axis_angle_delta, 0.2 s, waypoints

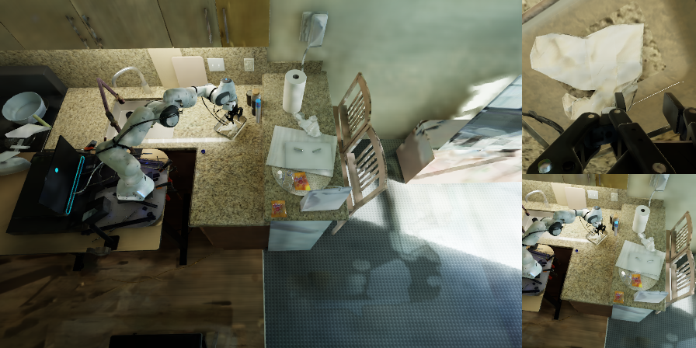R 632 427 73, 6 -15 -99, 94 35 0, 42. Camera 601 -813 1644, 8 45 -89, 99 -17 0

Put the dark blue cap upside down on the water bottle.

position: -2.3 -2.4 5.4; rotation: 0.94 0.33 -0.01 4.3; gripper: 6.6
